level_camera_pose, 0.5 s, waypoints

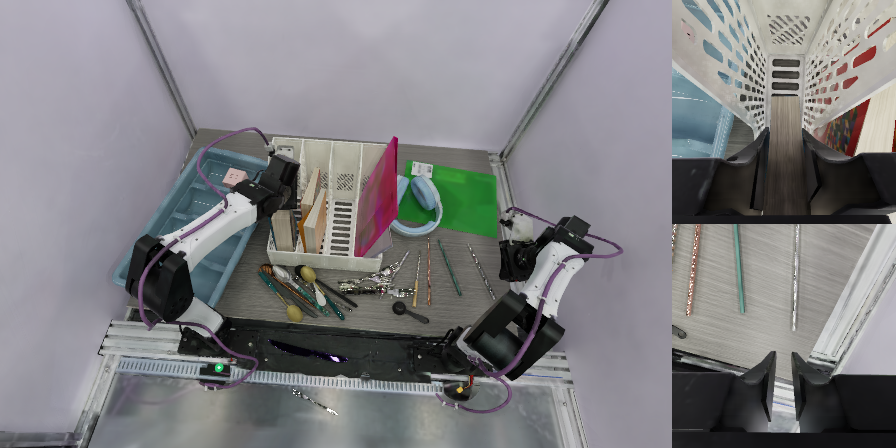R 452 833 355, -10 91 40, 97 1 23, 17. L -129 798 561, 2 69 72, 100 0 -3, 29. Camera 978, 1 86 51, 100 -2 0
R613708339490591540597501523017 L468699390502569572600500497029

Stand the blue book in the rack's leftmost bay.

R613708339490591539597501523018 L468702390502571570600501496046
